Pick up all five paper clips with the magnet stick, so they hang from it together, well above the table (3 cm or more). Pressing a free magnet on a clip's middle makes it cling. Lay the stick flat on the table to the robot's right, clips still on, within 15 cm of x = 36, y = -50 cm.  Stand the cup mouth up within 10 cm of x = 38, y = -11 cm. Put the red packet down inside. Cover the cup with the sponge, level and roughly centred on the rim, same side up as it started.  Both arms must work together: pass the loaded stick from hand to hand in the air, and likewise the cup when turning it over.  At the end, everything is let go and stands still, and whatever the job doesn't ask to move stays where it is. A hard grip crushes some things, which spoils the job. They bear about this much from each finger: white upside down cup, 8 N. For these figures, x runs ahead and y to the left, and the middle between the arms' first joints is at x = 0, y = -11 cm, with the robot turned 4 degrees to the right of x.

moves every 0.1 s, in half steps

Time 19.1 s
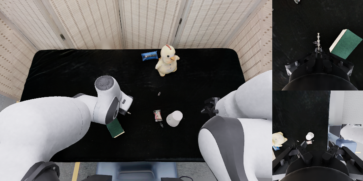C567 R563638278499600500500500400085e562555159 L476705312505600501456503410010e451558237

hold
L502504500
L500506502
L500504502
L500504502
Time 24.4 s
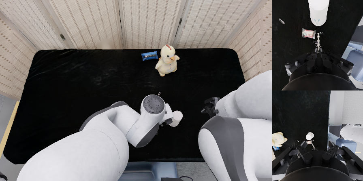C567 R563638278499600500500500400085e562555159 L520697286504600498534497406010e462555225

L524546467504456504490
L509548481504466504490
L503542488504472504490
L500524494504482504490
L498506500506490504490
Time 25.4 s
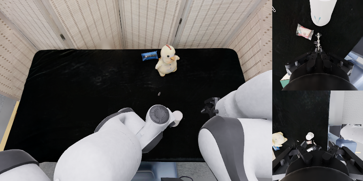C567 R563638278499600500500500400085e562555159 L523707283503600499552498415010e468559228

L496488500
L496488498
L496490496
L496494496
L494496494
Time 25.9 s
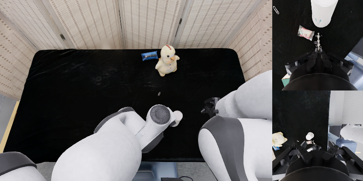C567 R563638278499600500500500400085e562555159 L523705283503600501553499415010e467558228

L492500494
L493500492
L494500494
L496500498
hold
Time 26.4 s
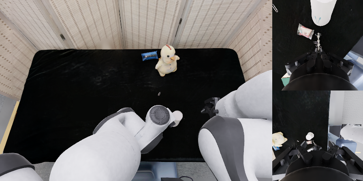C567 R563638278499600500500500400085e562555159 L522705282503600500553499415010e467558227

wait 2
L502504502
L502508502500500502490
L502514504
L504520504500502504490
L506524504
L508526505
L510528507
L509528509500500504490
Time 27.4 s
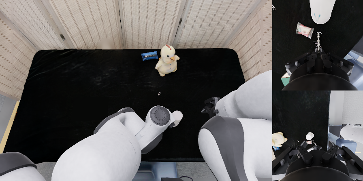C567 R563638278499600500500500400085e562555159 L521707282501600499552499415010e468559228

L511526511
L513524511
L515520511
L515518513
L515518513
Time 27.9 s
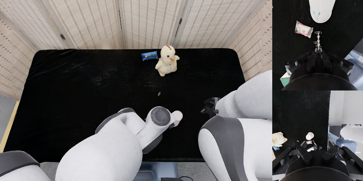C567 R563638278499600500500500400085e562555159 L521708281500600499552499415010e469559228

L513516513
L511516511
L509512509
L506508504
L502504502
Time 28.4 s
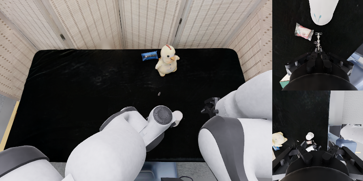C567 R563638278499600500500500400085e562555159 L523710283499600499552500415010e470561230

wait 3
L498496498
L498490498
L498474504
L497460508500502498490
L499446522500510498490
L498436534500516500490
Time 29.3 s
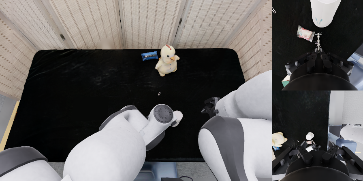C567 R563638278499600500500500400085e562555159 L524707285500600500551500414010e470560230

L495428554498526500490
L492426570498532498490
L490430590498540498490
L490436600498544498490
L495450616498550498490
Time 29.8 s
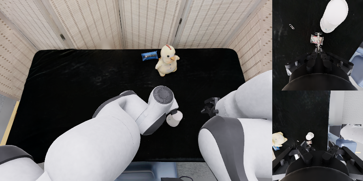C567 R563638278499600500500500400085e562555159 L523697301500600501533501406010e466560232

L500466628498556498490
L507496645496562498490
L510522657496566498490
L512548653496564498490
L515566647496562498490
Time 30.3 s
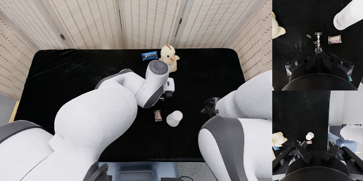C567 R563638278499600500500500400085e562555159 L521697327501600502498502400010e467568244

L517564615496552496490
L520552591496542496490
L521528555496528496490
L518504531496518496490
L515488513496512496490
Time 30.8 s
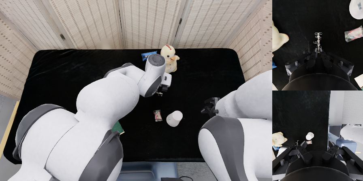C567 R563638278499600500500500400085e562555159 L522708341502600502480502402010e469581256

L512480505496510498490
L508478503496508498490
L506480502496506498490
L502484502498504498490
L500490500
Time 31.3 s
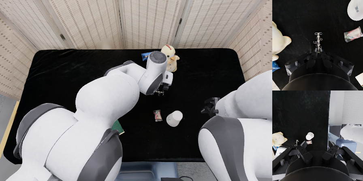C567 R563638278499600500500500400085e562555159 L524706342503600501477501403010e469581256

L498494498
L498496494
L500496494
L500496496
L498496496
